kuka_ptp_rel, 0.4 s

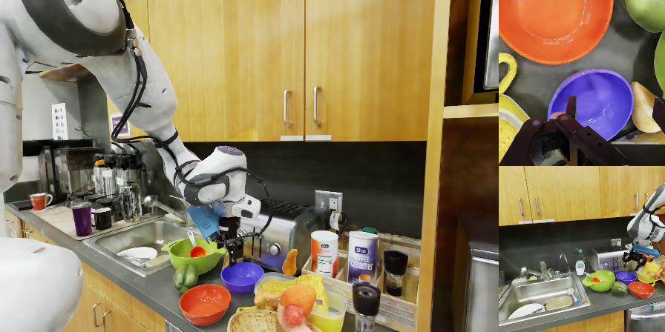R joints 21 6 -22 -138 34 155 1, 547 5 128, 24 21 -95, 49 82 31, 76. Camera -87 -384 482, 90 43 -11, 43 -90 -2

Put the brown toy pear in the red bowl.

PTP_REL {A1 -2.08, A2 6.30, A3 3.05, A4 9.08, A5 4.37, A6 -1.32, A7 -5.78}
GRIP(74.6)
